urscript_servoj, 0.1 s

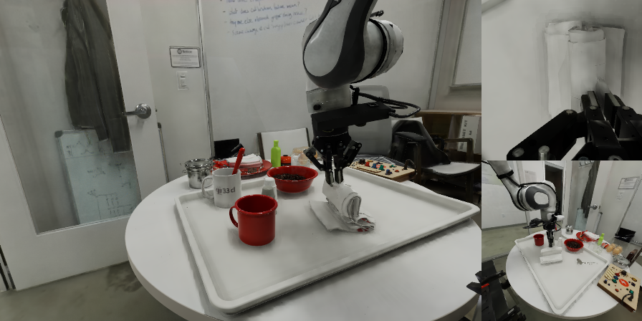R joints 39 20 -31 -135 7 148 33, 493 39 104, -6 -12 -99, 49 86 -13, 9. Camera 136 480 301, 85 -46 -25, -48 -87 -5
servoj([0.6747, 0.3535, -0.5333, -2.3580, 0.1266, 2.5862, 0.5774])
rq_move(228)

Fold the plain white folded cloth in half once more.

servoj([0.7312, 0.5282, -0.5521, -2.1775, 0.0526, 2.4291, 0.6926])
rq_move(254)
